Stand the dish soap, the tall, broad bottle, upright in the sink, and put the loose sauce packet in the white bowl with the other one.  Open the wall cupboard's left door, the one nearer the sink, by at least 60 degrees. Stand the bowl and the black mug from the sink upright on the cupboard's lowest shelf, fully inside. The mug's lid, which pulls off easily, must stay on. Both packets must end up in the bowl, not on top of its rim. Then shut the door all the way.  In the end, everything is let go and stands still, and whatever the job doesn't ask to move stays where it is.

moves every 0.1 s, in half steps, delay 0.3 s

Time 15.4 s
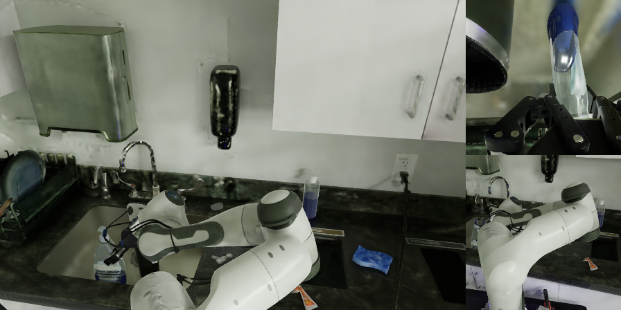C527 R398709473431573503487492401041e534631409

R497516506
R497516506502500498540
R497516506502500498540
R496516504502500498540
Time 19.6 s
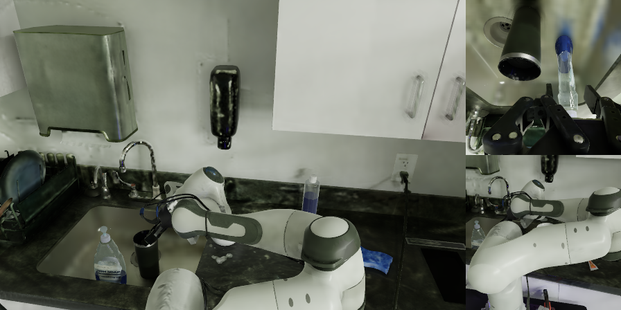C527 R436687472438577513475496403048e552624374

R668518440484536462500
R666518440482536462500e456414387
R662520439482538466500e453426396
R660518439481538470500
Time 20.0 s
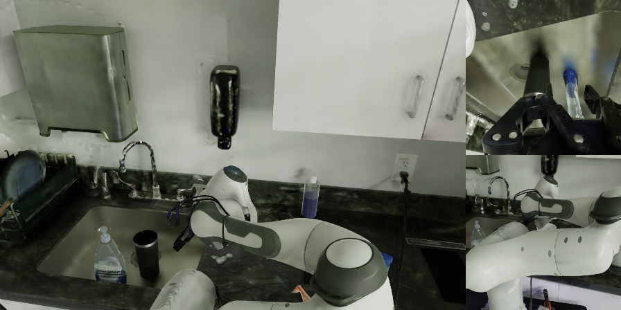C527 R463687465453586520456497410048e553617350

R658520439481538474500
R656522437478538478500
R656524435478538479500
R656522437476540479500
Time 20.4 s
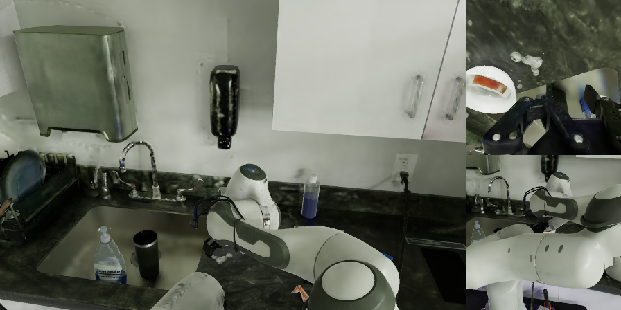C527 R490687457470593522439499421048e547610331

R660522439476540481500
R663520441474540481500e462450484
R665520442474540481500e468450497
R663518443474540483500
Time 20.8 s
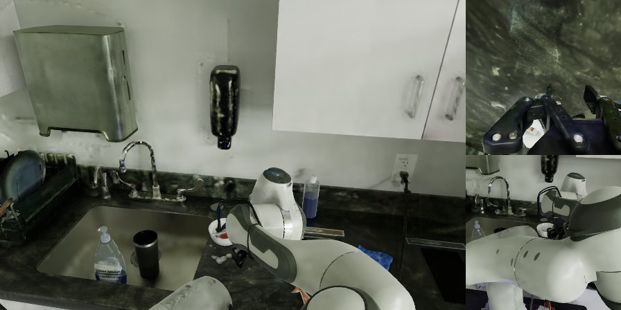C527 R514688447482596519424499434048e540607317

R657522449475538485500
R650526450477538485500
R619542463479530486500
R587554473481522488500
